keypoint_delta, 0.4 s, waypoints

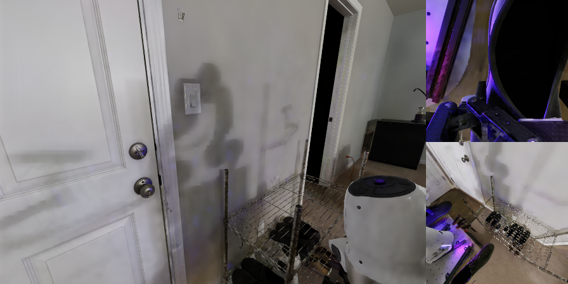R 285 468 178, 14 98 -12, -72 2 -69, 83. Camera 533, -1 27 96, 100 3 0

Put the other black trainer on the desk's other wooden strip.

R499503500507499495498497490
